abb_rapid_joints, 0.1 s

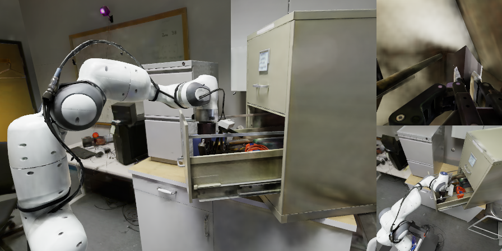R joints -11 2 -7 -102 -6 94 -118, 495 -187 248, -18 -4 -98, -96 -19 19, 14. Camera -169 -558 590, 81 54 -23, 55 -83 -5
MoveAbsJ [-10.5,2.4,-7.1,-101.5,-5.9,94.2,-117.8], vmax, fine, tool0;
g_MoveTo 14.2;

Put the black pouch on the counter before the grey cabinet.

MoveAbsJ [-10.3,2.9,-6.9,-100.5,-6.8,93.8,-117.8], vmax, fine, tool0;
g_MoveTo 0.4;
